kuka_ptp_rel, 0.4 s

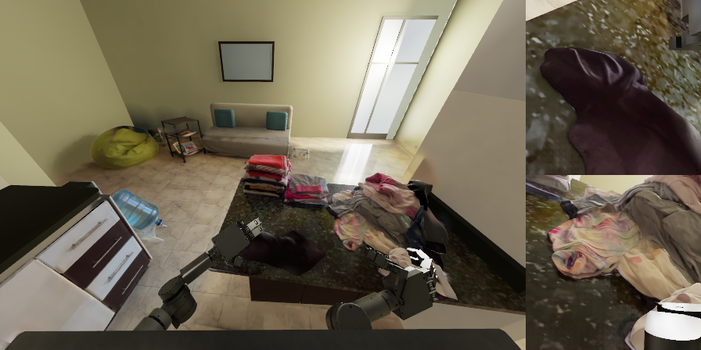R joints -112 105 -142 104 52 116 127, 358 -422 173, 92 1 -39, 11 95 29, 124, tips -60 -28 152, -103 -169 146, -78 -190 142, -5 -90 64. L joints -87 -91 -73 78 -119 -37 -27, 475 80 91, 33 1 -95, 86 -41 29, 127, tips -62 48 147, -94 190 127, -73 217 120, -11 105 32. Torso joints 129. Base. Camera 50 1 723, 83 0 -56, 0 -100 0

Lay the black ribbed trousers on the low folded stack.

R: GRIP(124.0)
L: PTP_REL {A1 -0.17, A2 -1.21, A3 1.73, A4 -0.42, A5 -0.44, A6 2.46, A7 -0.19}
L: GRIP(127.5)
